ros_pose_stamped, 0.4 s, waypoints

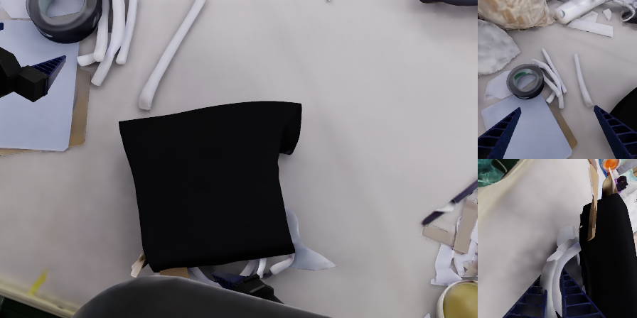R 207 41 39, 36 73 -58, 69 21 69, 17. L 438 356 205, 76 -23 -60, -27 -96 2, 103. Camera 135 -12 872, 30 7 -95, 24 -97 0
right_pose: {position: {x: 0.2070, y: 0.0412, z: 0.0389}, orientation: {x: -0.431, y: -0.776, z: -0.459, w: 0.025}}
right_gripper: {position: 0.0166}
left_pose: {position: {x: 0.4376, y: 0.3557, z: 0.2047}, orientation: {x: 0.888, y: -0.116, z: 0.440, w: 0.070}}
left_gripper: {position: 0.1034}

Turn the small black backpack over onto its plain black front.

right_pose: {position: {x: 0.2113, y: 0.0396, z: 0.0659}, orientation: {x: -0.450, y: -0.784, z: -0.425, w: 0.046}}
right_gripper: {position: 0.0000}
